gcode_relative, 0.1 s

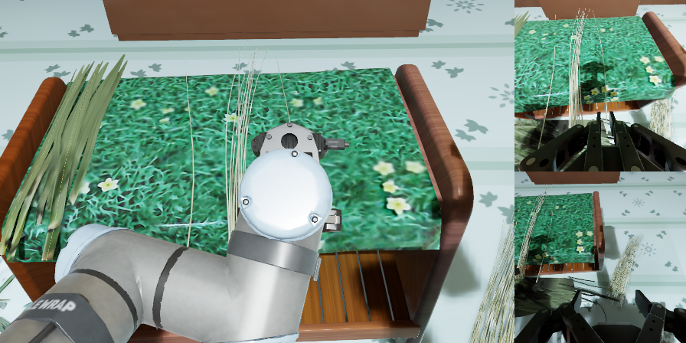R 378 -293 244, 48 1 -88, 0 -100 -1, 88. L 442 14 113, 57 0 -82, -1 -100 -1, 18. Camera -15 8 662, 71 7 -70, 6 -100 -5

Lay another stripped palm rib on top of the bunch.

T1 G91 G1 X0.0 Y0.0 Z0.0 A0.0 B0.0 C0.0 S87.6
T2 G91 G1 X17.0 Y-3.1 Z-26.0 A0.0 B0.0 C0.0 S17.9
